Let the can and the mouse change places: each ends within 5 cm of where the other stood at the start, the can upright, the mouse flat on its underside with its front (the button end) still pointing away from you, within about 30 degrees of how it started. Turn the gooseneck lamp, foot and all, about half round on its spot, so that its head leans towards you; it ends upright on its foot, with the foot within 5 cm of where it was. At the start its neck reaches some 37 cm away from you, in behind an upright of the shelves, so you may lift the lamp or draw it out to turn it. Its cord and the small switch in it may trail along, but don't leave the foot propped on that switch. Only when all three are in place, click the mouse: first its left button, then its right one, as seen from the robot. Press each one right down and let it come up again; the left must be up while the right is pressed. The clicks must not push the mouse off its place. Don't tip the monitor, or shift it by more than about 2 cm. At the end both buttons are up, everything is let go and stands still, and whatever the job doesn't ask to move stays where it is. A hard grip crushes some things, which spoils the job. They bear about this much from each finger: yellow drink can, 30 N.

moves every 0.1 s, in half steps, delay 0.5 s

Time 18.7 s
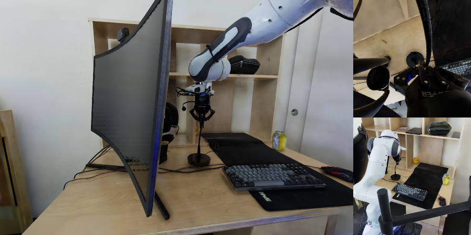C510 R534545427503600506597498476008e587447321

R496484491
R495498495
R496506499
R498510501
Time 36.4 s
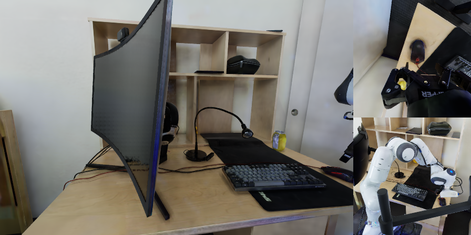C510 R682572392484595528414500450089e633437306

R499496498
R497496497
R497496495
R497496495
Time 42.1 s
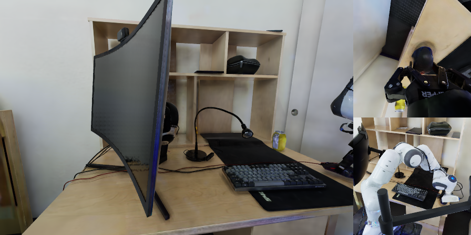C510 R684586396482594530415501447069e639445312

R500504500
R503504503
R503504503
R503504503
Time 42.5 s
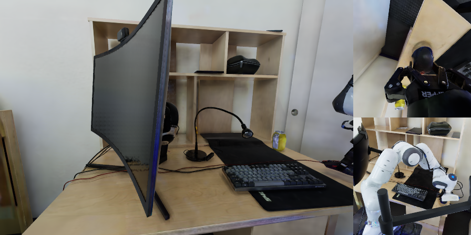C510 R683583394482594529415500448069e638443311

R503504505
R503504505
R503504505
R503504505
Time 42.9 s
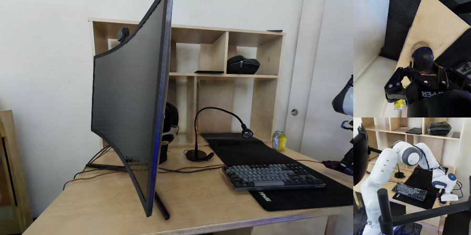C510 R683583393482594528415499448069e637443310

R503504505
R503504505
R503504505
R503504505
R503502505
R505502505
R503500505
R503500505
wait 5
R482500518
R465502536
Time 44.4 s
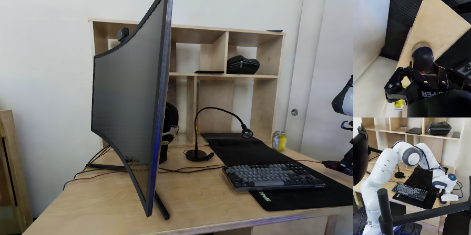C510 R683583394482594529415500448069e637443311

R447502556500504500490
R435504567
R432506570498506499490
R434506571498508499490
R439506570498508499490
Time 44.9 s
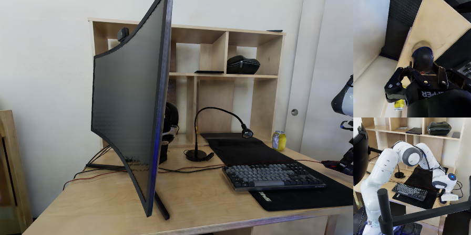C510 R682583395482594529415500448069e637443311

R441506571498508499490
R461506549
R461506549
R458506553500506500490
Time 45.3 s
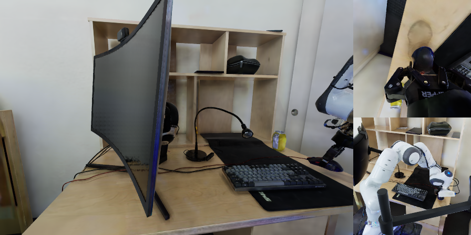C510 R672583404482594529414500449069e633445315

R452506561500508500490
R462506547500506500490
R456506552
R455506556498506499490
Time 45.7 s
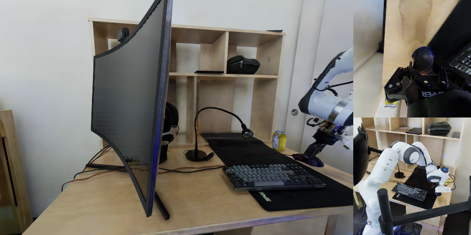C510 R662584415483594529413500451069e629447319

R451506563498508499490
R463506550498506499490
R466510547
R474512540498506499490
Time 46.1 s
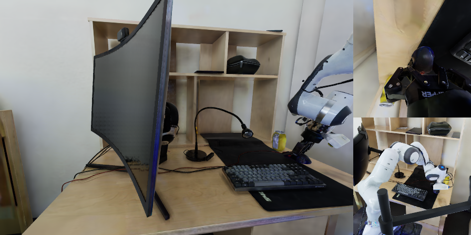C510 R655584422484594530412500452069e626450322

R477512537498506499490
R480510536
R483510531
R490508522
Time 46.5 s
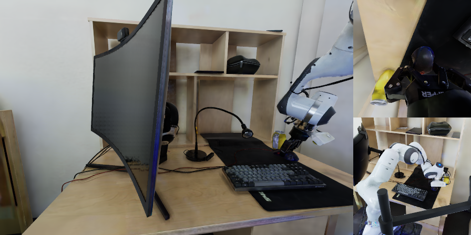C510 R647584430484594531411500454069e623452325

R496512513
R500516506
R503520505
R503520503
